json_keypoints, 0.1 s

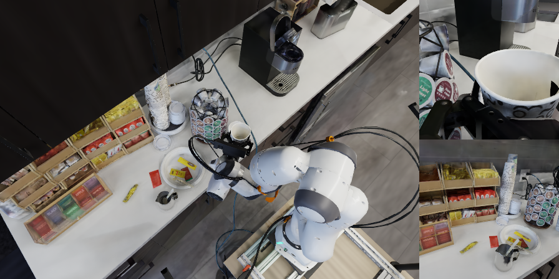R 466 -93 228, 48 -85 -19, -87 -49 1, 80. Camera 100 388 1344, 34 -28 -90, -63 -77 0
{"arm": {"points": [408.0, 9.8, 250.8, 509.7, -68.0, 227.9, 422.6, -117.5, 228.7]}}

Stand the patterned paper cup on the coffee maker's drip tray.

{"arm": {"points": [406.5, -35.1, 255.7, 510.2, -109.3, 230.3, 424.5, -161.4, 230.5]}}
